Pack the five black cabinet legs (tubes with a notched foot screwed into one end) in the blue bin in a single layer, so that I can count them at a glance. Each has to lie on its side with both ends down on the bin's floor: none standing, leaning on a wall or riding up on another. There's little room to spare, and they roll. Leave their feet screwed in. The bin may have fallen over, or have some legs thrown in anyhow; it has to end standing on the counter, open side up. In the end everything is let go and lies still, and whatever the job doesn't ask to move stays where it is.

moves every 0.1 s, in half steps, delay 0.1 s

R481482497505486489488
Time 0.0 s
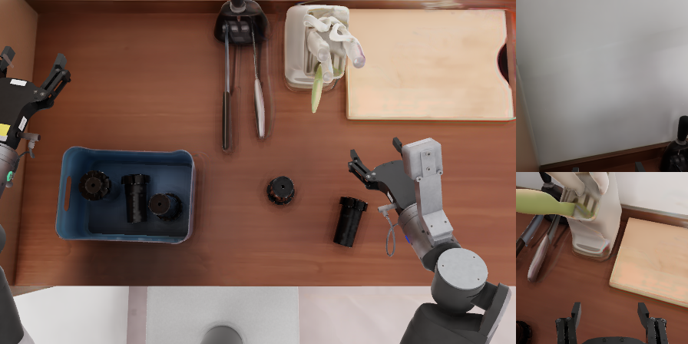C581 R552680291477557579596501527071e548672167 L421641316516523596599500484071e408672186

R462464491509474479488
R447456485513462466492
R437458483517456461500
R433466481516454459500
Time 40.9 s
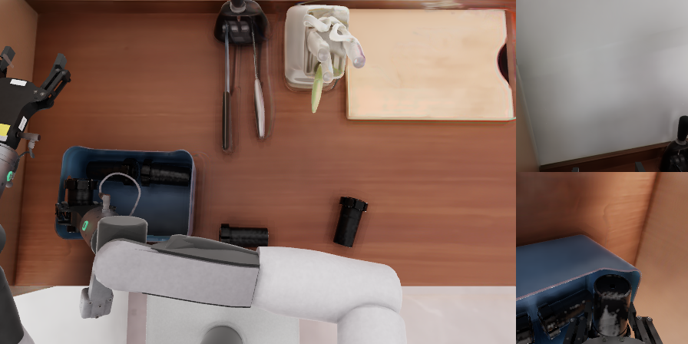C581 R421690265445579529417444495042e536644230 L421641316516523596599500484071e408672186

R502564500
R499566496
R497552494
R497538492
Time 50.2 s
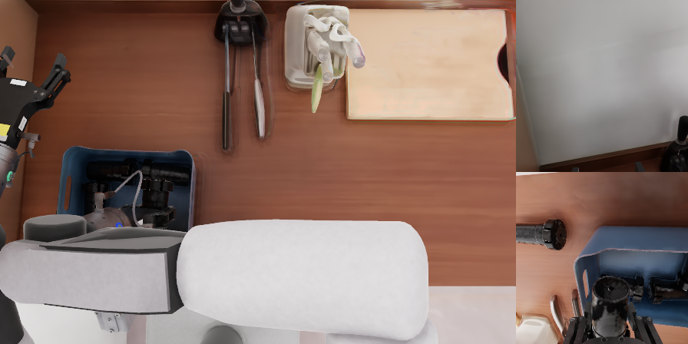C581 R458678263515595526401514509042e521585241 L421641316516523596599500484071e408672186

hold
R498522502501504494490
R498548500501506490490
R497568494501504490490
R499574496501502492490e451520495
R501572496e461518495
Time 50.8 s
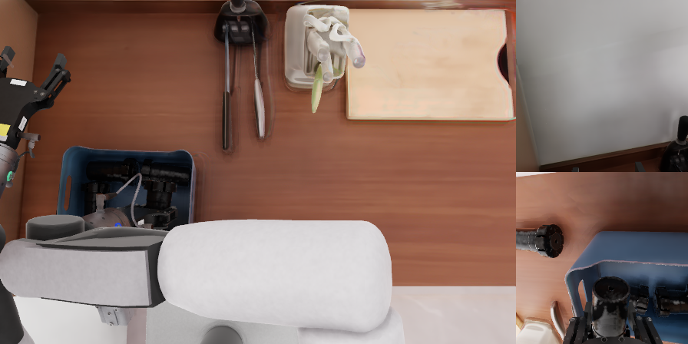C581 R457688263521594526403519512042e515589241 L421641316516523596599500484071e408672186

R504562501
R504562499
R503566495
R503554493
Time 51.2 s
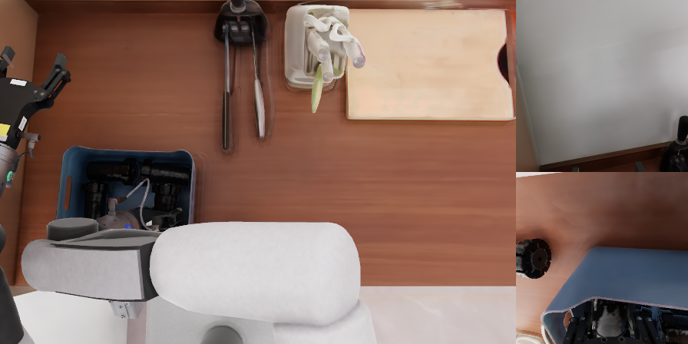C581 R458700263523593527403520512042e510595241 L421641316516523596599500484071e408672186

R503542493
R502528498
R502522498
R500512498500500500514
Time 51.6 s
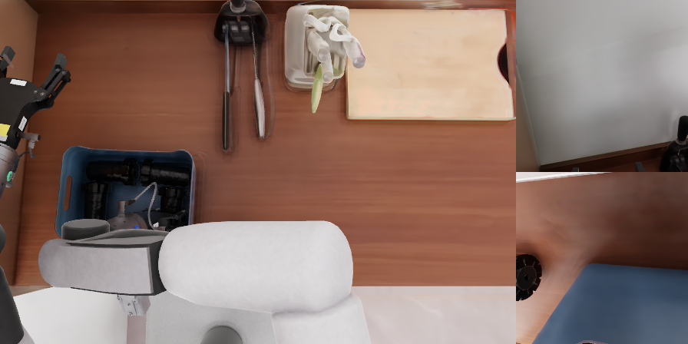C581 R459708263523594527403520512042e510602242 L421641316516523596599500484071e408672186

R500506498500500500507
R500502500500500500505
hold
hold
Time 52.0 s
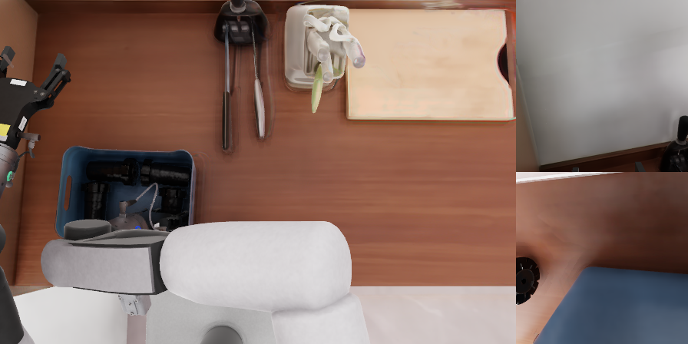C581 R459709263523594527403521512049e511602242 L421641316516523596599500484071e408672186

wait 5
R500484500
R500468500
R496446501
R492436501
R488418502
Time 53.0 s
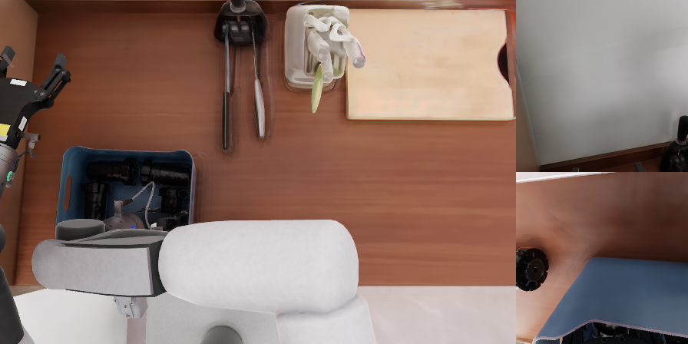C581 R458702262524594526403521512049e512598242 L421641316516523596599500484071e408672186

R488404502
R502404516501484506517e531418492
R516412526501470510517e557410490
R534430538504460514512
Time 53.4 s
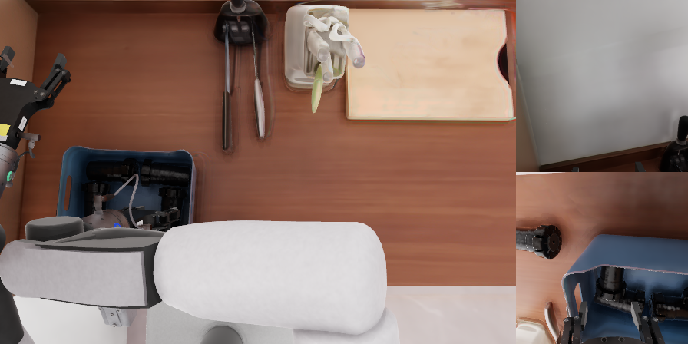C581 R457685263519594527402518504059e517587241 L421641316516523596599500484071e408672186

R537452535502452516500
R542470524500450516500
R543482518500452516500
R542492508500456514500e598490478
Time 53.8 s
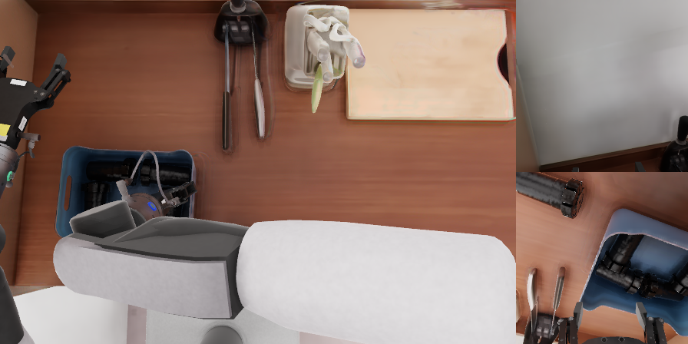C581 R463676270497595532405507469066e536578239 L421641316516523596599500484071e408672186

R540496500500458514500
R538500495500460514500
R538502495498464512500
R535508489497468510500
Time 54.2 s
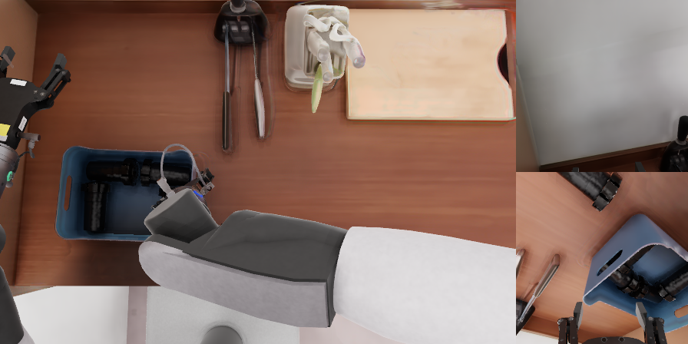C581 R471675271475593527422498437066e556579234 L421641316516523596599500484071e408672186

R532510485497470510500
R531512479497470510500
R534514481497472510500
R533516479497474508500
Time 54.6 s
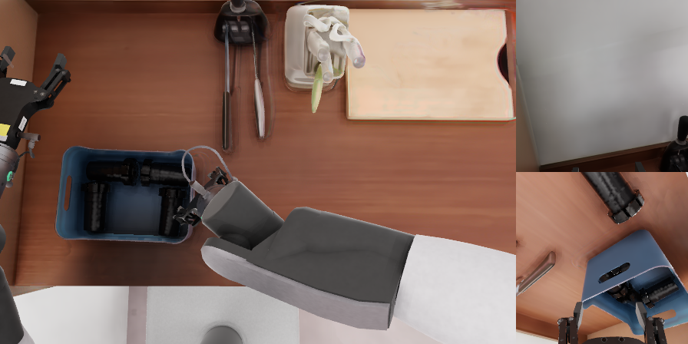C581 R476676269464591521437493423066e567582229 L421641316516523596599500484071e408672186

R533516477497476508500
R533518475497474508500e546530469
R537520475499474508500e544528469
R536520473497474510500
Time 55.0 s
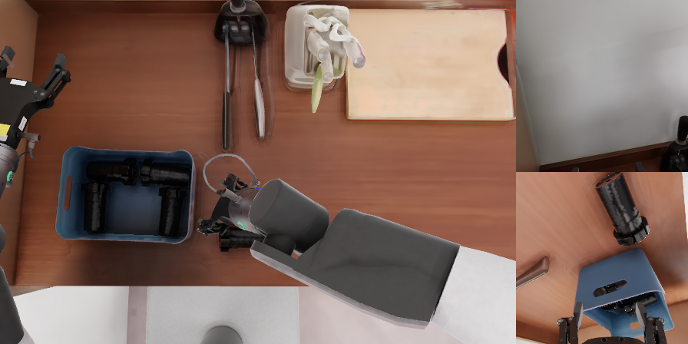C581 R482680265455588513455490411066e576587223 L421641316516523596599500484071e408672186

R540522470497472510500
R547530473499472510500
R549532475499472510500
R552538470497472510500
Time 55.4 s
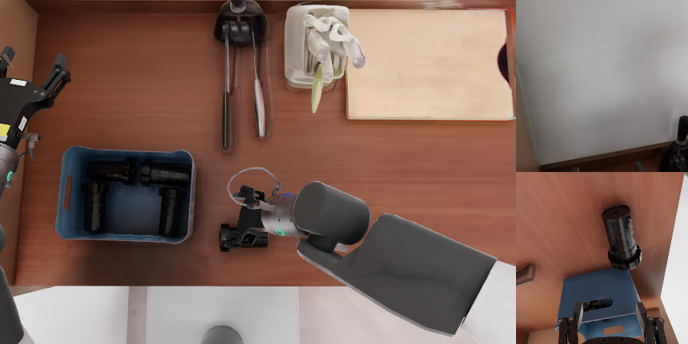C581 R490685259447585502477488403066e582590218 L421641316516523596599500484071e408672186

R554544468497470508500e527536474
R549544473499476506500e523542479
R537540478497482508500
R520524487497490505500
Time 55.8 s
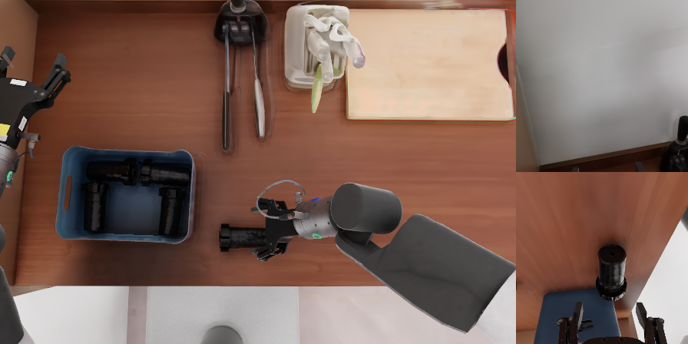C581 R500693253442581490499487401066e587596213 L421641316516523596599500484071e408672186

R510510497
hold
hold
R489522495
R477546491
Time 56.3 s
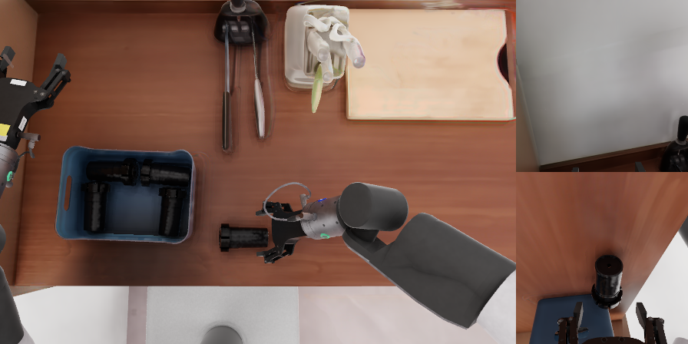C581 R501695253442581488501486401066e586598214 L421641316516523596599500484071e408672186

R470556486
R469556484e485540520
R472548488e486540516
R472540488
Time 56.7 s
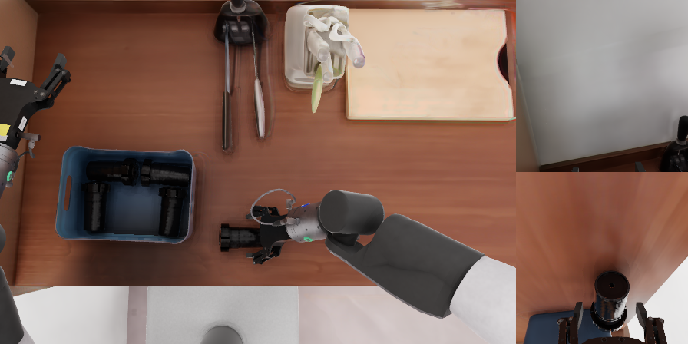C581 R495707251442581488501486401066e583603218 L421641316516523596599500484071e408672186

R483522492500500502460
R492506497500500502460
R498500500500500500460
R500498502500500500460
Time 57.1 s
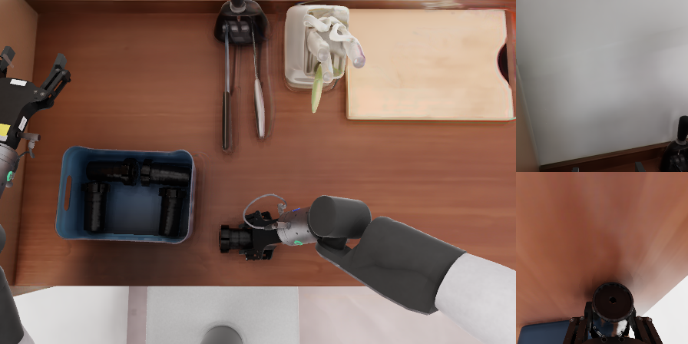C581 R493710250442580488502486401042e582606220 L421641316516523596599500484071e408672186

R500498502500500500460
R500498502500500500460
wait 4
R500472500
R500442500
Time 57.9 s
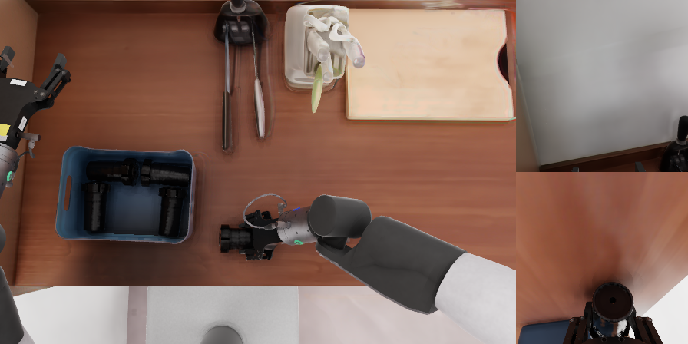C581 R493709250442580488502486401042e582605220 L421641316516523596599500484071e408672186

R504410516
R513396533500500502490
R513390551500502502490
R510392557498502500490
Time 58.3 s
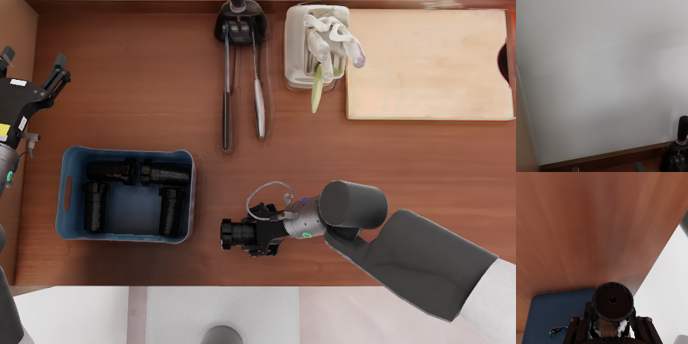C581 R495692253442580486502484401042e584599217 L421641316516523596599500484071e408672186

R484398561498502500490
R458402559496500501490
R423424543494498501490
R402446534496500501490e438494559
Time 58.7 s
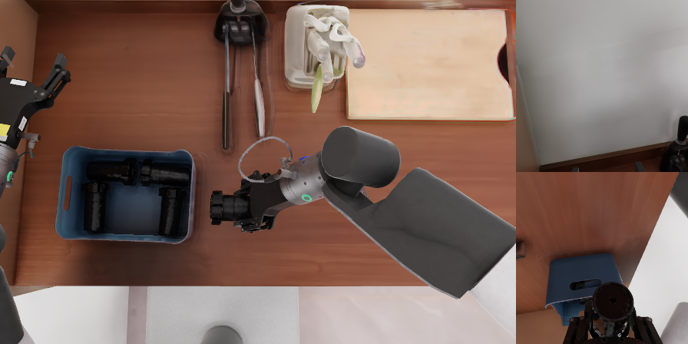C581 R490672264441579483500479402042e580592220 L421641316516523596599500484071e408672186

R387476514496498501490e432510560
R379496501494498501490
R379518489494498499490
R381528485494498501490
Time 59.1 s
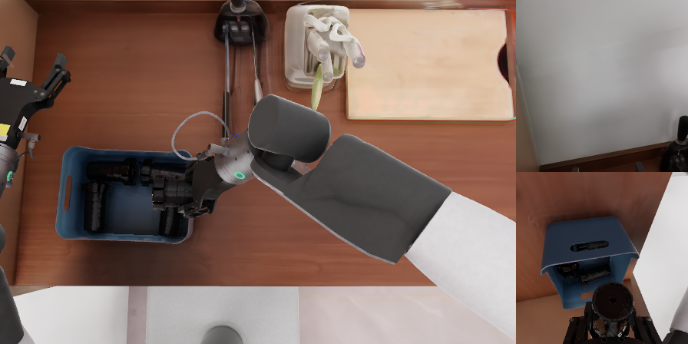C581 R468667267441579481500476403042e566593232 L421641316516523596599500484071e408672186

R387540476494498501490
R391546473
R409542473
R426536476496498501490
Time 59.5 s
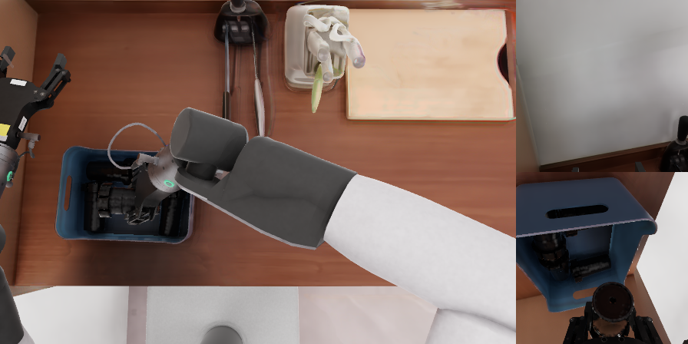C581 R446674264441578479500474403042e551598240 L421641316516523596599500484071e408672186

R462522485
R487510492
hold
hold
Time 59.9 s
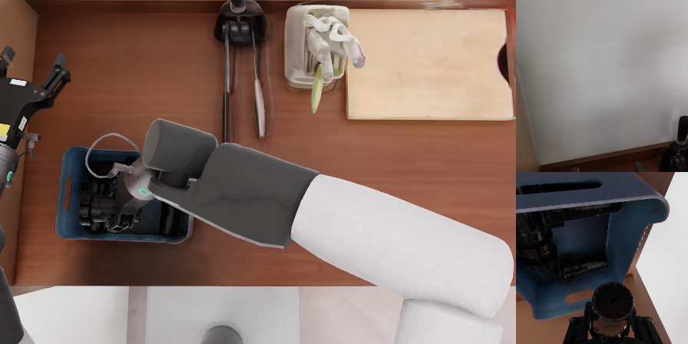C581 R439678262441578478501473404042e545602242 L421641316516523596599500484071e408672186

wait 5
R498524500
R498548500498502500490
R499568496
R501574496
R501572496
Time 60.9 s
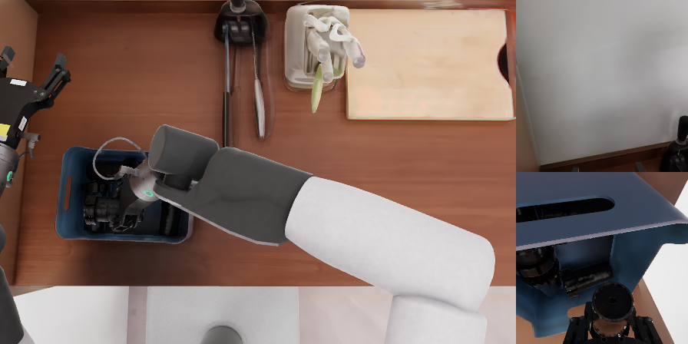C581 R438687262440577478500472404042e543606242 L421641316516523596599500484071e408672186

R504570497
R502566498
R502566498
R502554498
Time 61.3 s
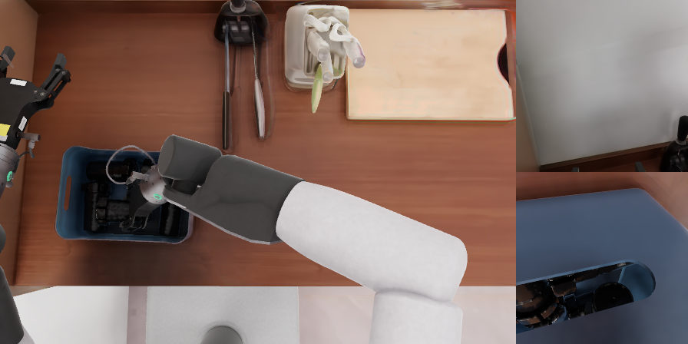C581 R438700262440577478500472404042e540613242 L421641316516523596599500484071e408672186

R503542495
R501528496
R502522498
R502512500500500500514
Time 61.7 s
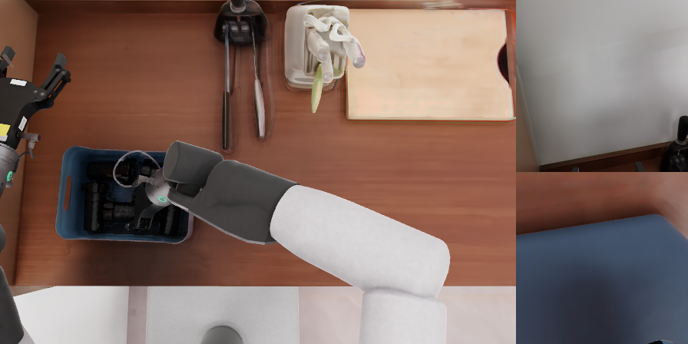C581 R438707262440577478500472404042e538617242 L421641316516523596599500484071e408672186

R504506497500500500507
R502502498500500500505
hold
hold
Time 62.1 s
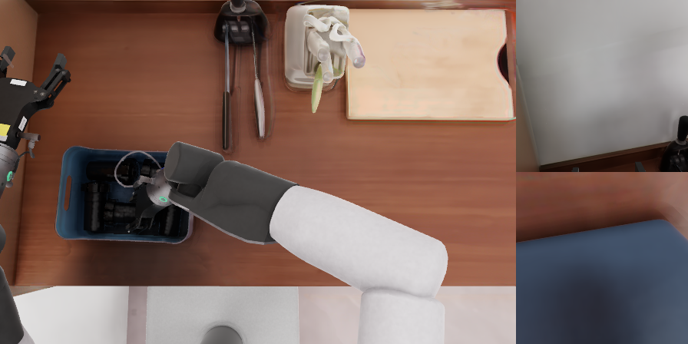C581 R438708262440577478499472404049e538618241 L421641316516523596599500484071e408672186

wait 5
R501484504
R501466508
R505438509
R509420507
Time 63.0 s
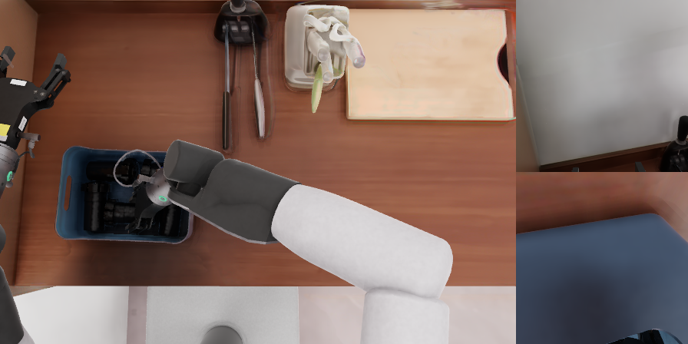C581 R439704262441577477499471404049e540615242 L421641316516523596599500484071e408672186

R519400503
R528386498
R556400494
R581420490
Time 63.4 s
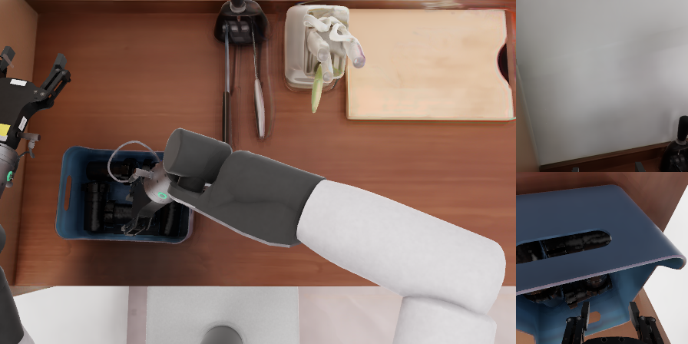C581 R444686261441577477500471404049e549605240 L421641316516523596599500484071e408672186

R605450487
R613468484
R613478482
R609478484
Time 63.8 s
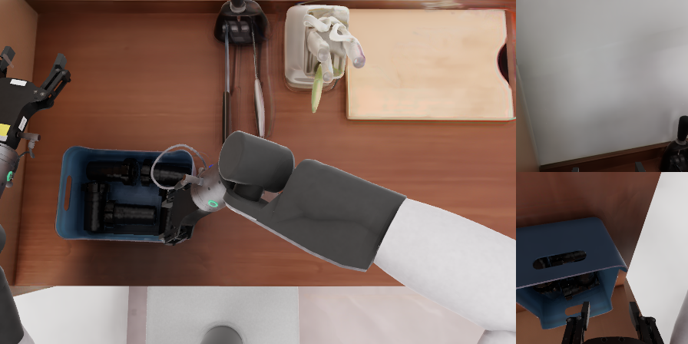C581 R464676257441577477500471404049e566598232 L421641316516523596599500484071e408672186

R587482490
R566486493
R532490495
R510496501
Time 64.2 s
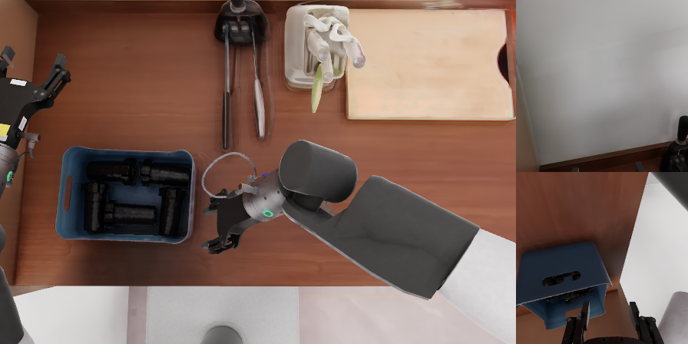C581 R480674254440577477500472404049e578595223 L421641316516523596599500484071e408672186

hold
hold
hold
hold
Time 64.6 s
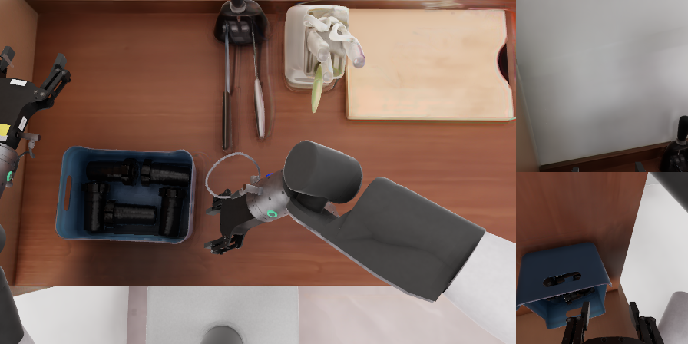C581 R481673254440577478499472404049e579595222 L421641316516523596599500484071e408672186

hold
hold
hold
hold
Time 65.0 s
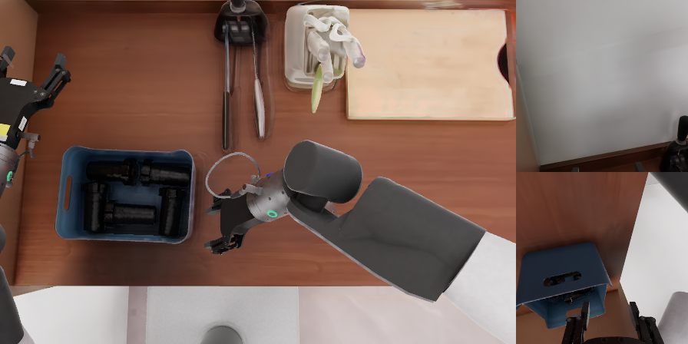C581 R481673254440577478500472404049e579595222 L421641316516523596599500484071e408672186

hold
hold
hold
hold
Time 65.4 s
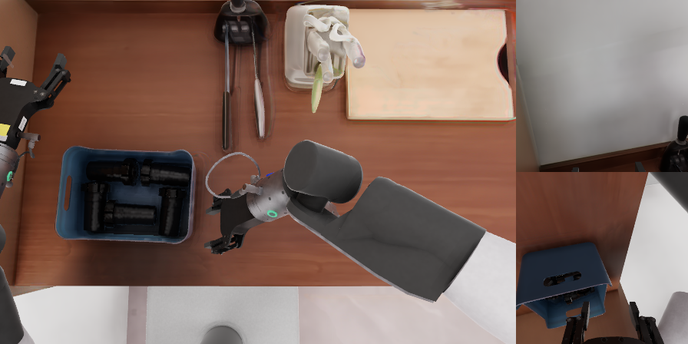C581 R481673254440577478500472404049e579595222 L421641316516523596599500484071e408672186

done
